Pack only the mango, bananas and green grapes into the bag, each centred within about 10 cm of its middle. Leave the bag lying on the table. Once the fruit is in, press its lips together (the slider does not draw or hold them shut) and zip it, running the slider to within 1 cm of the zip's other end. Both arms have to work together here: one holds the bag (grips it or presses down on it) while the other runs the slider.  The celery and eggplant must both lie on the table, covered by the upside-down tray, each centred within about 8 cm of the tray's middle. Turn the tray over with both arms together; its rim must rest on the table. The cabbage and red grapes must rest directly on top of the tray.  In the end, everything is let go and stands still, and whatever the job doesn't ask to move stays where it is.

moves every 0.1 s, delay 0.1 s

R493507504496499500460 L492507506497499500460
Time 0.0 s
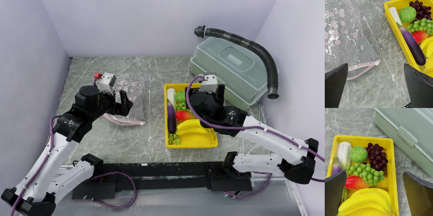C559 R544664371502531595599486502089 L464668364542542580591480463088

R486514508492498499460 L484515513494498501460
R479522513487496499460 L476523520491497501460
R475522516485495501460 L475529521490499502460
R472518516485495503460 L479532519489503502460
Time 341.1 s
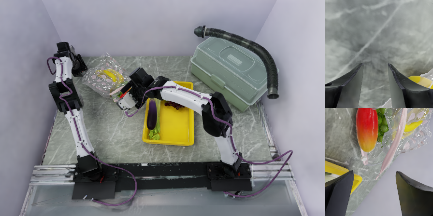C559 R468697396444575535437434541066 L386728448497584554586475544040

R501505499
R501502499
hold
hold
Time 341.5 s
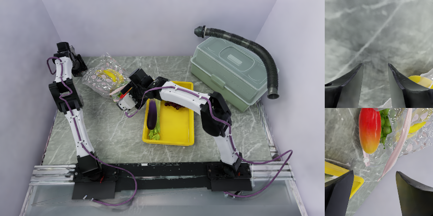C559 R468699396445576534436435541066 L386728448497584554586475544040

R502500498498503503484
R502501498496506506484
R504503497492511510488
R504499497490516515500
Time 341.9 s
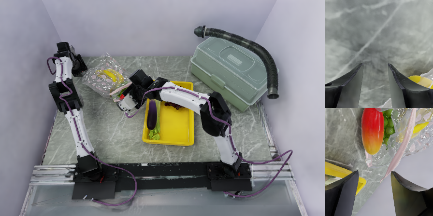C559 R469701395445577534437436544051 L386728448497584554586475544040

R503493498489519519500
R502487498489520522500
R501479498490521524500
R499474498490521526500
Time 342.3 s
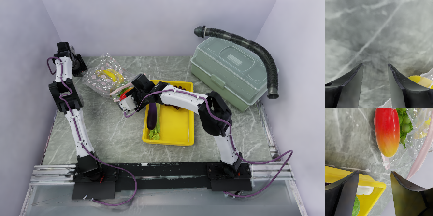C559 R472709395446577534450438560051 L386728448497584554586475544040

R497472498490521527500 L502499499
R496475499490521527500 L503499498
R495478499489521526500 L505499497
R495480500489520526500 L505500495
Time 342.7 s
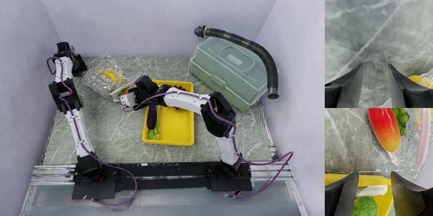C559 R474709394441571538477439576051 L387730447498585553586475544040

R494479501489520526487 L505495498
R494479501489519527487 L503488500
R492477503489519528491 L503488501
R491476503488518528500 L503489501
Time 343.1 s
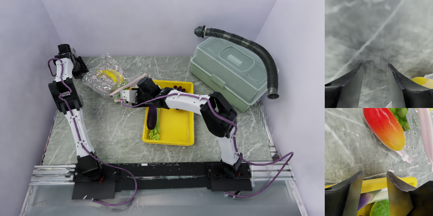C559 R474712394438567541498446584038 L387731446498585553586475544040

R489476504488517529500 L503489501
R488477505488516529500 L503489501
R487479504487516529500 L503489501
R486480504487516528500 L502491502
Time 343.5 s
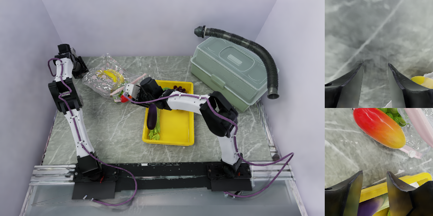C559 R474713395434561544522459589038 L387730446498585553586475544040

R485482505487515528500 L500495502
R485485505488515527500 L498500501
R488488504490511522500 L497503499
R489492504490511520500 L497503499
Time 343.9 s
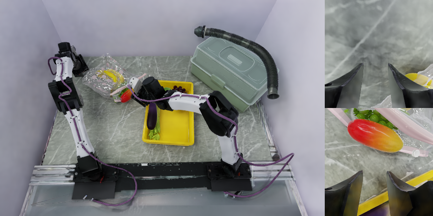C559 R472712396430553548542476588038 L388728447498584555587475543040

R489496504489511519500 L497503499
R490499503491509517500 L497501499
R492501503492508514500 L498501499
R493500503493507513500
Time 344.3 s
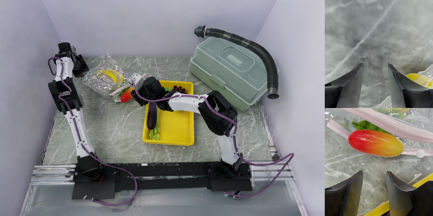C559 R470712397428548550553491584038 L389728447498584555587474543040

R494496503495505511500
R495494503497504509500
R496495502499502506500
R497496501499501505500
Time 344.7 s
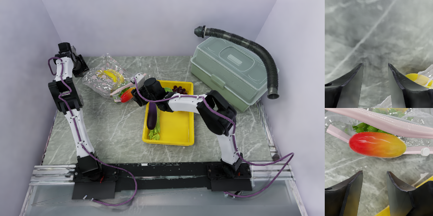C559 R469712398427545551557498582038 L388728447498584555587474543040

R497496501500501504500
R497497500500501504500
R498497501500501503500
R498498500
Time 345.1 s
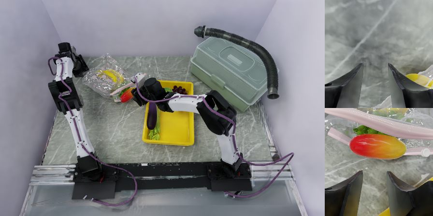C559 R468712398427544552558500582038 L388728447497584555587475543040

R498498500
hold
hold
hold
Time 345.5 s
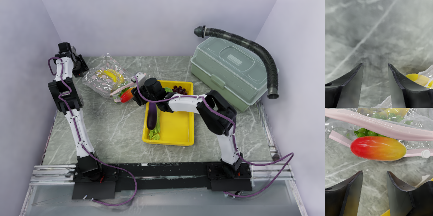C559 R468711398426543552558501582038 L388728447497584555587475543040

R498502502
R497504503
R495505505
R495501506
R493496508502500502500
R491490510503500503500
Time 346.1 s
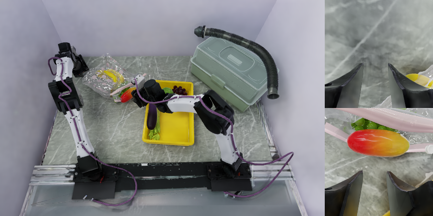C559 R468717398428546551558501582038 L388728447497584555587475543040

R490488512504500504500
R490486512504500504500
R490486513504500504500
R489486513504500504500
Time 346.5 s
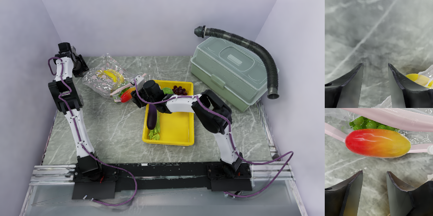C559 R467718399427546551558501581038 L388728447497584555587475543040

R488487514504500504500
R489487512504500504500
R490488511503500504500
R489487511504500504500
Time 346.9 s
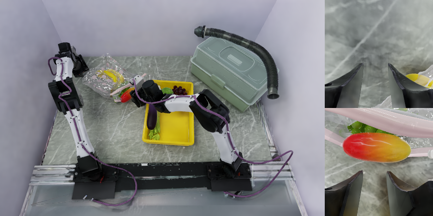C559 R466720400427545552558501581038 L388728447497584555587475543040

R488487512504500504500
R489486511504500504500
R489487511503500504500
R488487511503500504500
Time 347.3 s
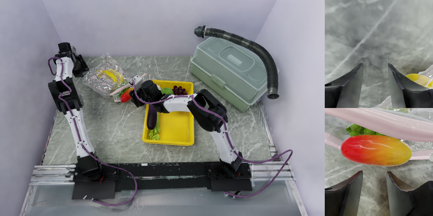C559 R464721401427544552558501581038 L388728447497584555587475543040

R487487512504500504500
R488487510504500504500
R489488509503500504500
R488487509504499504500
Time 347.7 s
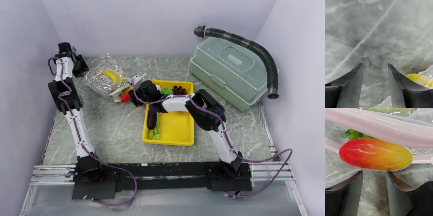C559 R463722403426543552558501581038 L388728447497584555587475543040

R486487510504499504500
R487486510504500504500
R486486510504500504500
R486486509504499505500
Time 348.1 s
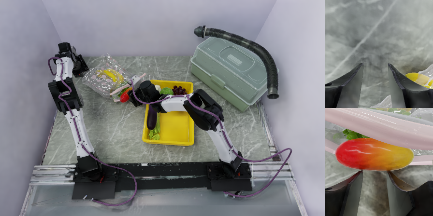C559 R461723404426543552558501581038 L388728447497584555587475543040

R485488510504499505500
R486487509504500505500
R485488509504500504500
R485489509504500504500 L502502499
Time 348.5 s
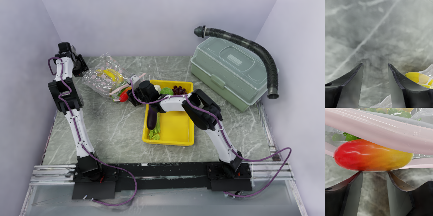C559 R460724405426541553558501581038 L388728447496583555587475543040

R485491510504500504500 L502502498
R486491509504499504500 L503502497
R486491508503499504500 L504503497
R485493508503499504500 L505503497
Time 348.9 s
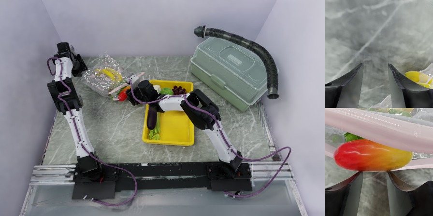C559 R458724406425539553558501581038 L386727447495583556586475544040

R484494509504500504500 L506503496
R485494508503500504500 L507503496497501498500
R485495508503500504500 L509503496498501498500
R484496507503499504500 L511503496497502497500
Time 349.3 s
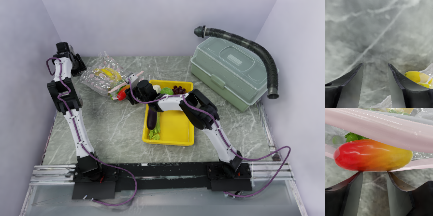C559 R456724408425538554558500581038 L384727448493582557586476545040

R482497507503499504500 L512504496497502497500
R484498506503499504500 L513504494497503496500
R500500500500500500500 L516505494496503495500
R500500500 L518505494496504495500
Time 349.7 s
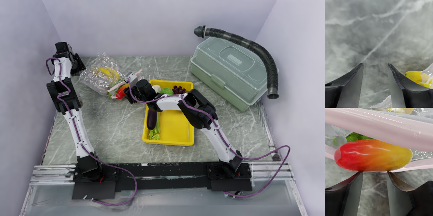C559 R455724409424536554558500581038 L382727448490581558586477546040

L519506493496504495500
L519506493496504495500
R499498499500500500500 L520506493496504495500
R499496500 L521506492496504495500
R499495500 L522506492496504495500
R499493501501500501500 L523506491496504495500
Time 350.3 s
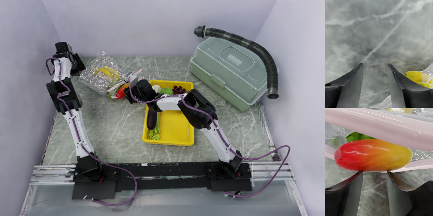C559 R455724409424535554558500581038 L382727448490581558586477546040

R497491501 L524506490495504495500
R496490501502499502500 L525506490495504494500
R495488502503498503500 L526506489495504494500
R494487504503498504500 L527506488495504494500
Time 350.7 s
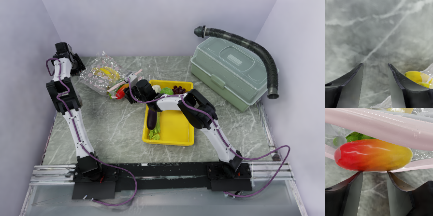C559 R455724409424535554558500581038 L382727448490580559586477546040

R492486504504498505500 L528506488494504494500
R491485505505498506500 L530506488494505494500
R489485505505497506500 L531507488494505494500
R488484506505497506500 L532507488494505494500
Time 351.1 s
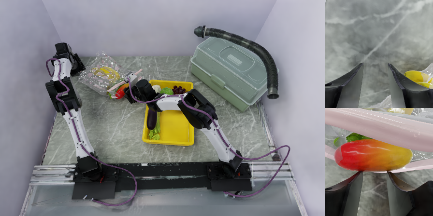C559 R454723409423534554558500581038 L382726448489580559585477547040

R488484507505497506500 L532508488494505494500
R487484507506497507500 L534508489494506494500
R485483508506496507500 L535508489494506493500
R484482508506496507500 L536509489493507493500
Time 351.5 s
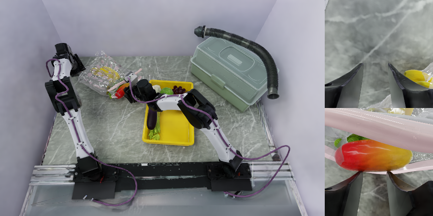C559 R454723410422533554557501582038 L382726447487580559585478548040

R483481508506496507500 L538509488493507493500
R482481508506496507500 L540509488493507492500
R482480508506496507500 L542510487493507492500
R482480509506496507500 L544510487493508491500
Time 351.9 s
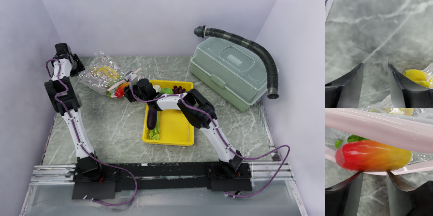C559 R453722411421531553556501583038 L381725447485579560585479549040

R484481508506496506500 L545511487492508490500
R485481506506497506500 L545512487492509490500
R486483504505497505500 L545513488492509490500
R487483503505497505500 L545514488491509490500
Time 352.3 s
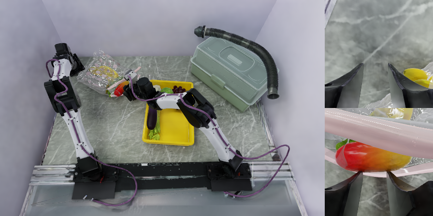C559 R452721413420529553555502583038 L381724447484578560585479549040

R487484503505497505500 L545513488491509490500
R487484503505497504500 L545514488491509490500
R487484503505497504500 L545514488491509490500
R487484503505497504500 L545514488491509490500
R486482504505497505500 L547515487491510489500
R485481504506497505500 L549515487490510488500
R485479504506497506500 L552516487490511487500
R484478504506497506500 L554517486489512487500
R484476504506497507500 L556518486488512486500
R483475504507497507500 L558519485488513485500
R483474504507496507500 L560520485487513485500
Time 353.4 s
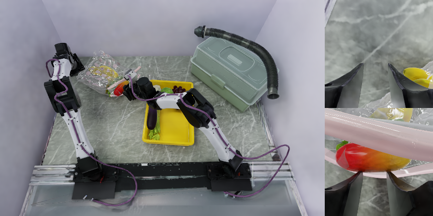C559 R452721413420529553555502583038 L381724446484579560585480549040

R482473504507496508500 L562523485487514484500
R482472505507496508500 L563524485487515483500
R481471504508496508500 L565526485487515483500
R482472504508496508500 L565529485487515483500
